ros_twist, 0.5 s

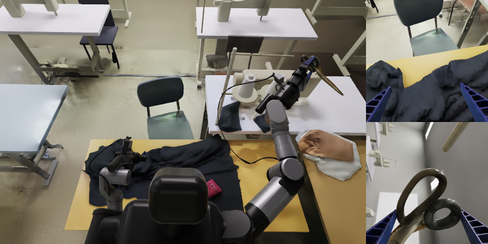R 654 -601 682, 74 -60 29, -6 37 93, 91. L 436 233 244, 79 -9 -61, -12 -99 0, 103. Camera -83 -34 1297, 56 0 -83, 1 -100 1

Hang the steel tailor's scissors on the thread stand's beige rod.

right_twist: {linear: {x: 0.009, y: 0.001, z: 0.008}, angular: {x: -0.07, y: 0.05, z: -0.02}}
right_gripper: {position: 0.050}
left_twist: {linear: {x: 0.000, y: 0.000, z: 0.000}, angular: {x: 0.00, y: 0.00, z: 0.00}}
left_gripper: {position: 0.103}
